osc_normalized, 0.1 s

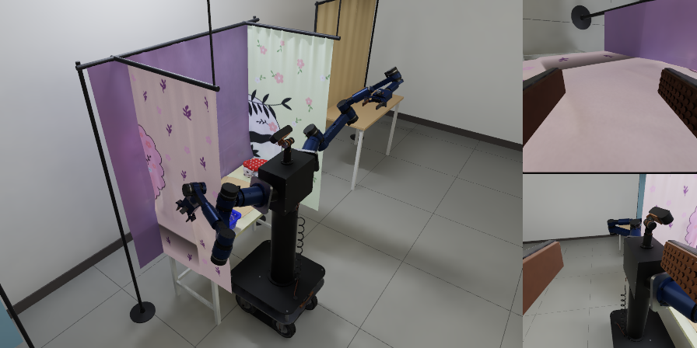R -286 -453 763, 10 98 -16, 99 -11 -5, 75. L 331 450 260, 58 -1 -82, 82 2 58, 75. Camera -1039 1511 1625, 51 -66 -55, -79 -61 0

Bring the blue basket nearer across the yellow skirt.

[0.027, 0.049, 0.000, -0.015, 0.009, -0.042, -1.00, 0.000, 0.000, 0.000, 0.000, 0.000, 0.000, -0.99]
